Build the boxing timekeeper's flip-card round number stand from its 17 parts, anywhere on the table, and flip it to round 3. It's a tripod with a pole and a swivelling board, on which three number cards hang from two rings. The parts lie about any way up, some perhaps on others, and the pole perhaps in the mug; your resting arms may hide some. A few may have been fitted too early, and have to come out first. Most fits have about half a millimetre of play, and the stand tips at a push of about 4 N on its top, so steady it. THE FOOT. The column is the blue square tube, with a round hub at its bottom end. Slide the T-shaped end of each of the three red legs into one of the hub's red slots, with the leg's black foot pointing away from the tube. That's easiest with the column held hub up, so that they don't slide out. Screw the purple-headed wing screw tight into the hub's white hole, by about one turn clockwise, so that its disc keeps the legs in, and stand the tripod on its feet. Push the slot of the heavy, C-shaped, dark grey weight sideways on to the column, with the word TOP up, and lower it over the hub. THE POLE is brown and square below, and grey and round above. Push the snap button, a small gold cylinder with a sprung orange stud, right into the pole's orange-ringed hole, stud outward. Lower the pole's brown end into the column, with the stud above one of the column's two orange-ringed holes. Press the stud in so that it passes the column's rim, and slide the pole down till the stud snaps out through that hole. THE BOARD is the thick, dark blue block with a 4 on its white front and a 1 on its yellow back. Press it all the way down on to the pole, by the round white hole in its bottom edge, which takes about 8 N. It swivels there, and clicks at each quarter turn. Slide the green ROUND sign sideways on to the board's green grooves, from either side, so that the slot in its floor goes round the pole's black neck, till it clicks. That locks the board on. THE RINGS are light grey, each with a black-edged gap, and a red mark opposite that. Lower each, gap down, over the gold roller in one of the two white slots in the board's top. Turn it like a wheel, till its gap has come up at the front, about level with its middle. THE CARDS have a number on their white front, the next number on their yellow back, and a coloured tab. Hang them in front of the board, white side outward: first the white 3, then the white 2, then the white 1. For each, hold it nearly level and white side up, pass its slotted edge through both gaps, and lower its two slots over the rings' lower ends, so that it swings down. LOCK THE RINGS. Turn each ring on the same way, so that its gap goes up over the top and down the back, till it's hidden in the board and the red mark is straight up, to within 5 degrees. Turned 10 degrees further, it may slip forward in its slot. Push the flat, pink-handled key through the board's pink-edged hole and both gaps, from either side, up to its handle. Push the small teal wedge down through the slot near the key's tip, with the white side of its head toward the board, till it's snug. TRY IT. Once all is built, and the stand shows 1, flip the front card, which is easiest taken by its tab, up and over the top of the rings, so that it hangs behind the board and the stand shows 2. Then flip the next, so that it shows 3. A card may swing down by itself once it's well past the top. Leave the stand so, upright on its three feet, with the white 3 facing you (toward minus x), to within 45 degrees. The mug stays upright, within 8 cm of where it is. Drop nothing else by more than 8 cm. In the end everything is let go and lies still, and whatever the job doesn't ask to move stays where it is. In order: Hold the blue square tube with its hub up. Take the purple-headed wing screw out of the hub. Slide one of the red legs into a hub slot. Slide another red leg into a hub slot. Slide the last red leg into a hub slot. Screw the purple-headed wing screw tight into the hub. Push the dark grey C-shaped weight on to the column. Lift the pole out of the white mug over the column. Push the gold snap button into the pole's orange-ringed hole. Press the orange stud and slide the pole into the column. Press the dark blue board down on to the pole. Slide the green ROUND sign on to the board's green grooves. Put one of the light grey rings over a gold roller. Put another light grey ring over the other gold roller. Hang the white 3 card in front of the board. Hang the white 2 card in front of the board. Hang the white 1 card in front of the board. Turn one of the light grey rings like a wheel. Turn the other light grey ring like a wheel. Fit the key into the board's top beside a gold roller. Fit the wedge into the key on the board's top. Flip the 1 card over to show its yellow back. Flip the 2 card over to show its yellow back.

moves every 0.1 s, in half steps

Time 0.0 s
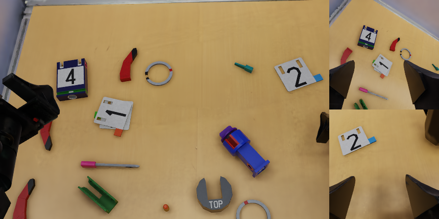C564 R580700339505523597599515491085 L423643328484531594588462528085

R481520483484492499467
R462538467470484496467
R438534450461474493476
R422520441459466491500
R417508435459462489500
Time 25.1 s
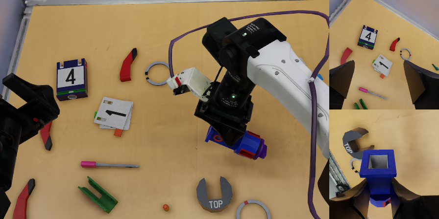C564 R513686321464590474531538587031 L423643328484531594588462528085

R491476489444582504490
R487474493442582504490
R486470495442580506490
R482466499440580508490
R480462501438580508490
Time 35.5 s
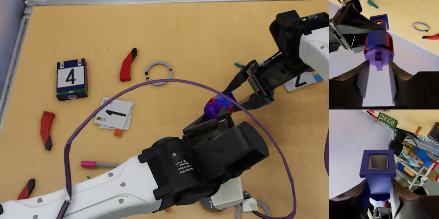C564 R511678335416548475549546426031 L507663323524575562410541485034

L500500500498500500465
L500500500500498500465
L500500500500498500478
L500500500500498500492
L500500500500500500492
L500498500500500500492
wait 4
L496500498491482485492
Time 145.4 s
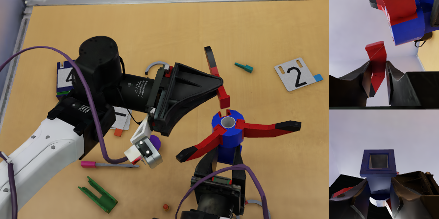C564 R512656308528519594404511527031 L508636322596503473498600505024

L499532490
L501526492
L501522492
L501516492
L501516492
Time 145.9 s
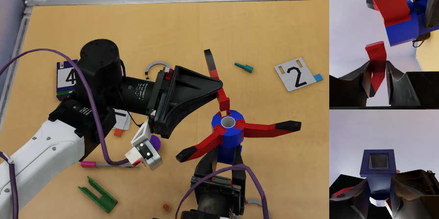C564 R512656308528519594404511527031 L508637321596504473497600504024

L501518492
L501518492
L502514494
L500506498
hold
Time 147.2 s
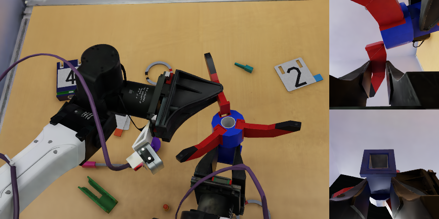C564 R512656308528519594404511527031 L508638321596503474498600505024

L494500506
L500500502
L506500498
L506502496
L504504498
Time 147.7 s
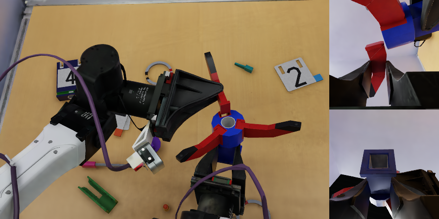C564 R512656308528519594404511527031 L508638320596503474499600506024

L502504496
L500502496
L496502500
L492500505
L496502504
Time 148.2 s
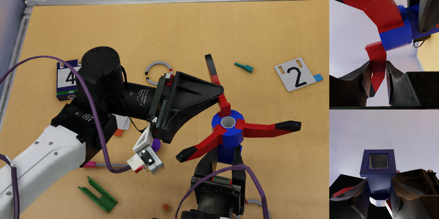C564 R512656308528519594404511527031 L508639320596503474498600506024

L500504502
hold
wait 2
L498504502
L498504502
hold
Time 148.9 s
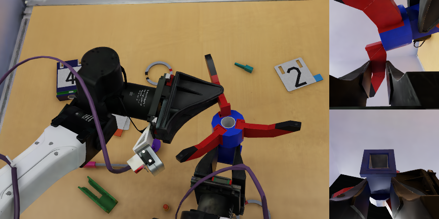C564 R512656308528519594404511527031 L508639320596503474499600506024

hold
L496498506
L495494508
L494494506
L494496506
L494496506
L495498508
L500498506
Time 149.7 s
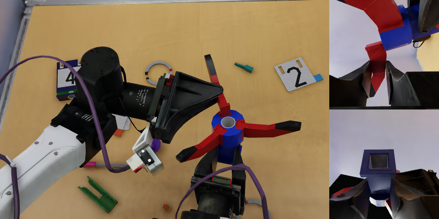C564 R512656308528519594404511527031 L508639320596503474498600505024

L504498504
L506498502
L506498500
L504498500
L500498500
L496500504
L492500507
L496502504
L502502500
L502504500
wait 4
L498498506
L495494512498498502490
L495494510
L495494510
L497490508
L497488508
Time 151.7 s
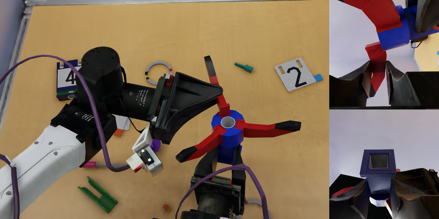C564 R512656308528519594404511527031 L508640320596503474497600503024

L497486508
L497486508
L497486508
L496488506
L498492504
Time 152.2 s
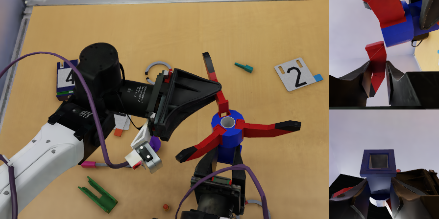C564 R512656308528518594404511527031 L507638321597504475497600503024

hold
hold
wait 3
L506498496502502498490
L507496491504504496490
L507502489502504498490
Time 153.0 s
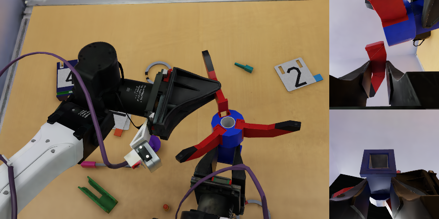C564 R512656308528518594404511527031 L507637321597503474498600506024

L505512492
L504518494
L504518496
L504520496
L504520496
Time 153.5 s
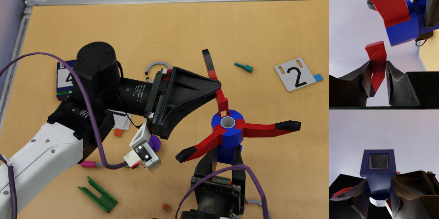C564 R512656308528518594404511527031 L507636321596503474499600507024

L504520496494500502490
L504520496494500502490
L504520496494500502490
L504520496494500502490
L504514498494500502490
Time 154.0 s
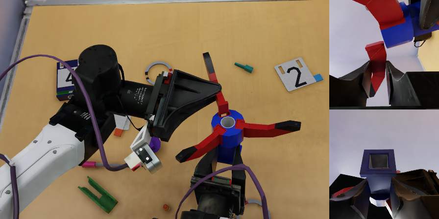C564 R512656308528518594404511527031 L507638320596503473499600506024

L502506500
hold
hold
L502508500
L502514500
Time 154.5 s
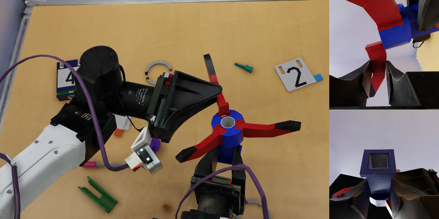C564 R512656308528518594404511527031 L507639320596503473499600505024

L504522498
L504532496496500502490
L504538496492500505490
L506546494488500507490
L506550494485500509490
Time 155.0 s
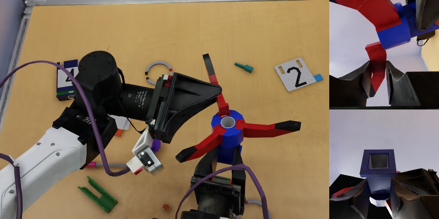C564 R512656308528519594404511527031 L507640320597502474501600509024

L505554492483502509490
L504542494486502507490
L502530496490500505490
L502518498494500504490
L500512500
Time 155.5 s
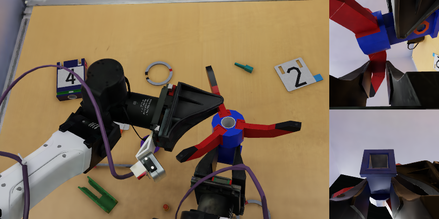C564 R512656308528519594404510527031 L508646319596503473498600503024

L500512498
L500512500
L500512498
L500512500
L500512500
L500512500
L500510498494500502490
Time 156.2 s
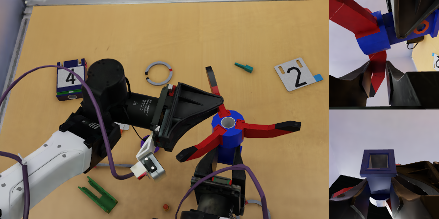C564 R512656308529520594404511527031 L508646319596503473497600503024

R500496500 L500508498
R500494500 L500506498
R500494500 L500506498
R500494500 L500506498
R500494500 L500506498
R500494500 L500506498
R500494500 L500506498
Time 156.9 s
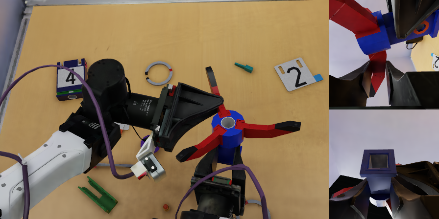C564 R512657308529520594404511527031 L508646319596503474497600502024

R500494500 L500506498
R500494500 L500504498
R500494500 L500504498
R500494500 L500504498
R500494500 L500504498
R500492500 L500504498
R500492500
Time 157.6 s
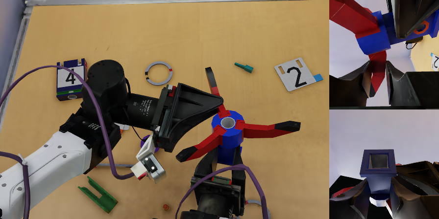C564 R512657308529520594404511527031 L508647319596503474497600502024

R500492500 L500502498500502500518
R500492500 L500502498500502500518
R500492500 L500500500500502500516
R500492500 L500486504
R500492500 L500486504506500498500
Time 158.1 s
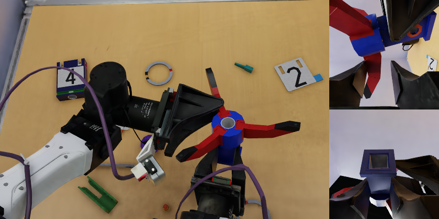C564 R512657308529520594404511527031 L508649318596504473496600499041

R500492500 L500486504506500498500
R500492500 L500486504506500498500
R500492500 L474492506504502498500
R500492500 L448496506502506500500
R498492500 L427500515496502502500
R498490500 L413502524488496505500
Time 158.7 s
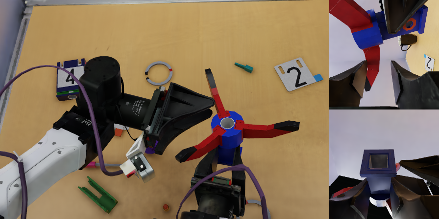C564 R512657308529521594404513527031 L502651320596505471494600497042

R498488500 L425510521461482517500
R500488500 L445512514440472528500
R505508492495496484490 L460514503422466535500
R513528481486490467490 L464516506413458542500
R526552468476484445490 L464520508407454544500
